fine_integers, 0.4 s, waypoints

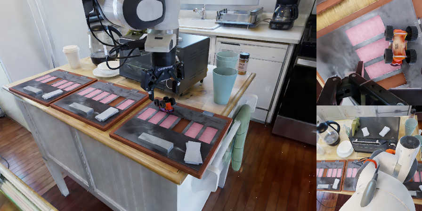R 493 -262 90, -1 2 -100, 90 -43 -2, 88. Camera 1 -567 410, 71 47 -52, 54 -84 -3
49311,-26193,8966,-26362,-16713,29,8820

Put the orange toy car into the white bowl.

51715,-25947,8449,-26369,-17043,53,8818
